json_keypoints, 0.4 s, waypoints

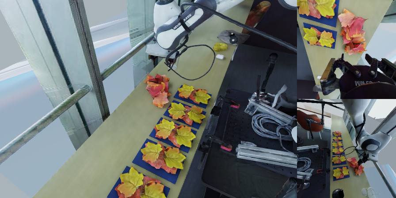R 692 -122 167, 8 -20 -98, 96 26 3, 83. Camera 345 637 682, 37 -64 -68, -87 -50 0
{"arm": {"points": [682.4, -97.5, 283.8, 642.7, -135.6, 165.3, 742.3, -108.4, 168.2]}}

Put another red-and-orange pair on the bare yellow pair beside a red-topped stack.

{"arm": {"points": [649.0, -58.7, 266.2, 627.2, -127.9, 157.5, 699.8, -55.1, 145.8]}}
